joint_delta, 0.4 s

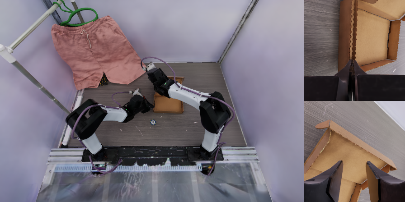R joints 41 107 80 -13 37 -15, 434 -72 170, 86 -5 -50, 29 -78 56, 36. L joints -42 101 39 29 -2 -59, 306 -2 47, 65 -53 -55, 2 -71 70, 0. Camera -116 -7 855, 49 1 -87, -1 -100 -1

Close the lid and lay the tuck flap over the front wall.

R480468432527472265501
